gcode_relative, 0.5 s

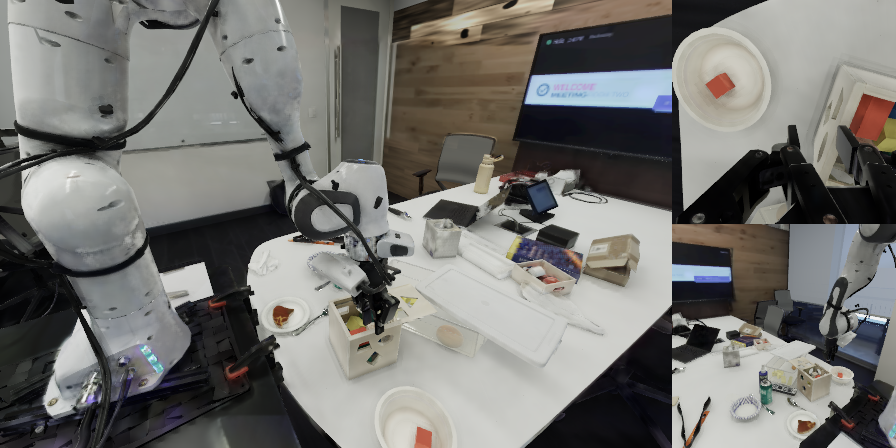R 414 -188 197, 0 -18 -98, -7 98 -18, 36. Camera 126 -511 649, 46 77 -44, 86 -52 0

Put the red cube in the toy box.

G91 G1 X2.9 Y-56.6 Z-9.9 A4.2 B0.4 C12.0 S35.7
